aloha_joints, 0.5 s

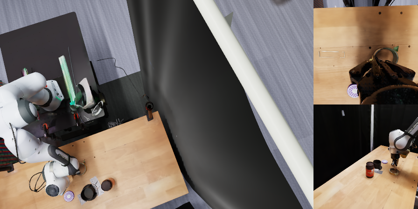R joints 15 28 -9 -124 11 141 -4, 501 49 23, -21 1 -98, -2 100 1, 4. Camera 543 613 1545, -20 6 -98, 29 96 0
[0.263, 0.496, -0.165, -2.156, 0.183, 2.454, -0.076, 0.05]

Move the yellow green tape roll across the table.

[0.275, 0.507, -0.170, -2.148, 0.179, 2.459, -0.047, 0.37]
